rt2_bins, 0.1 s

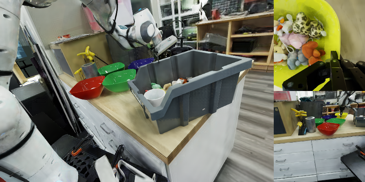R 729 -149 63, 31 -18 -93, -68 65 -35, 3. Camera -26 -421 351, 72 52 -46, 47 -86 -22

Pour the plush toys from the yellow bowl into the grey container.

0 128 128 138 128 128 128 254
